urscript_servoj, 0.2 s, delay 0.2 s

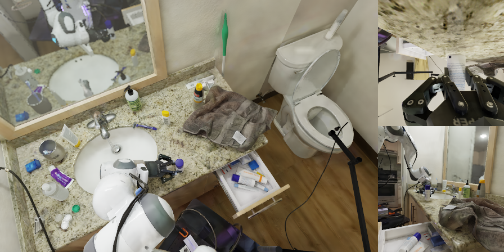R joints 0 23 -20 -131 -53 106 150, 329 306 51, 67 -62 -41, 68 73 2, 36. Camera 79 71 1151, 37 26 -89, 58 -81 0
servoj([0.0083, 0.3992, -0.3500, -2.2868, -0.9240, 1.8581, 2.6253])
rq_move(149)

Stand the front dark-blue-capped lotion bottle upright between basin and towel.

servoj([0.0108, 0.4288, -0.3500, -2.2909, -0.9138, 1.8944, 2.6243])
rq_move(254)
